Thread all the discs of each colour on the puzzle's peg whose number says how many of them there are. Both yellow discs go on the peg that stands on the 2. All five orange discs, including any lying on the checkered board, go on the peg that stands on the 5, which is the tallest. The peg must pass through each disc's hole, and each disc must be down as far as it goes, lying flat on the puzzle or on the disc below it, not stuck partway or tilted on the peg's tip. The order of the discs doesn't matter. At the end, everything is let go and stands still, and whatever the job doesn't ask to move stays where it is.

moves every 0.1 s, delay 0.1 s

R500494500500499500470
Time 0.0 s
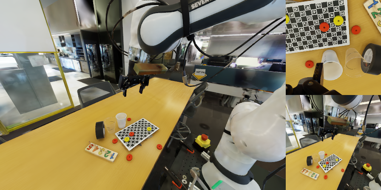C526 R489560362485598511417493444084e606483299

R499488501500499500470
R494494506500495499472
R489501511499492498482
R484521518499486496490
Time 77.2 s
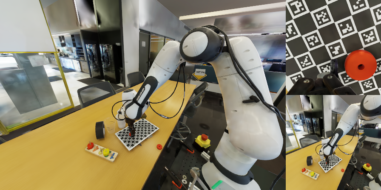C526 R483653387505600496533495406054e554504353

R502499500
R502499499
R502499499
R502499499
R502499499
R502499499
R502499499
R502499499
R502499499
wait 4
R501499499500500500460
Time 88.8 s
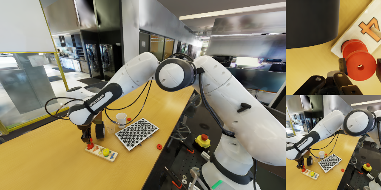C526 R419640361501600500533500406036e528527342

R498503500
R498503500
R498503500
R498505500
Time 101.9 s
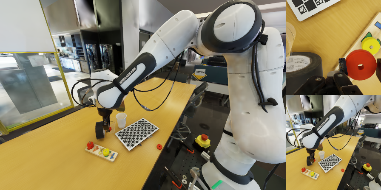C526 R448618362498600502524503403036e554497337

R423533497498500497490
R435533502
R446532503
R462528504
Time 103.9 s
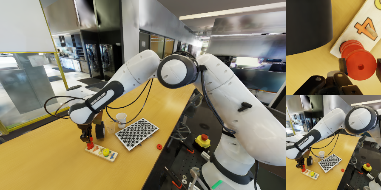C526 R420638361500600501524501403036e529525343

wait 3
R498502500
R497504501
R496506501
R496506501
R497504501
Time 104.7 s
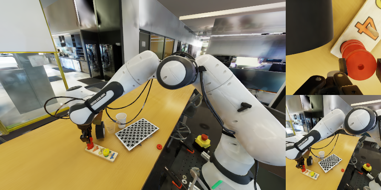C526 R419639361500600501524500403036e529526343

R498502501
hold
hold
hold
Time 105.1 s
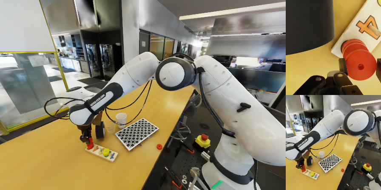C526 R419640361500600500524500403036e528527343

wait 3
R500501500
R500502500
R500503500
R500503500
R499503500
R499503500
R499503500
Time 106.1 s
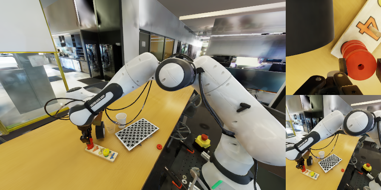C526 R419641361501600500524500403036e528528343

R499503500
R499505500
R498507500
R498508500
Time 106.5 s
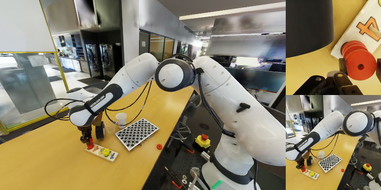C526 R419642361501600500524500403036e528528343

R498509500
R498510500
R497510500
R496508501
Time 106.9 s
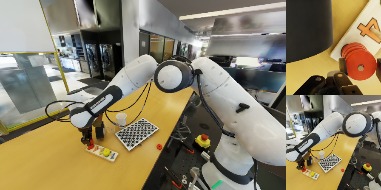C526 R420644361502600500524500403036e527529343

R496505501
R495503501
R495501501
R495500500
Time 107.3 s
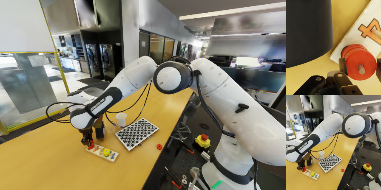C526 R420646361503600500524500403036e527530343

R496500500
R497501500
hold
hold
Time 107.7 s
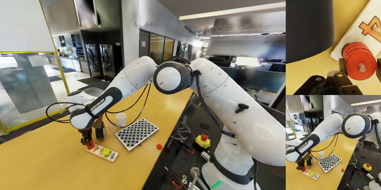C526 R419645361501600500524500403036e527530343

hold
hold
hold
R502499500
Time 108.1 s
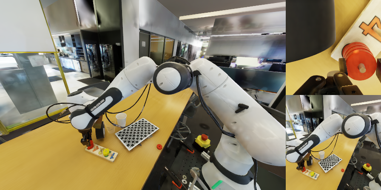C526 R418646361500600500524500403036e527531343

R502499500
R502499500
R502499500
R502499500
R502499500
R501498500
R501498500
R501498500
R501498500
R501498500
R501498500
R501498500
R501498500500500500518
R502499500500500500518
R501499500500501500518
R501500500500501500513
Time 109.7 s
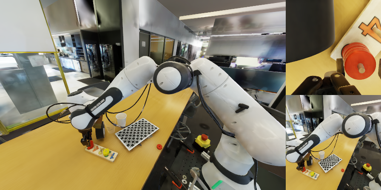C526 R419646361500600501525500403045e527530343

R500494500
R500488500
R500472500
R501459499
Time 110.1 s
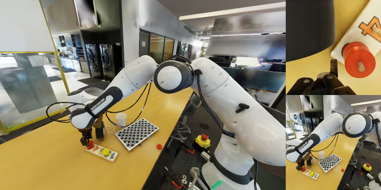C526 R418644361500600501524501403054e527529343

R504452498
R507450496
R521464494497500498500
R535478493496500498500
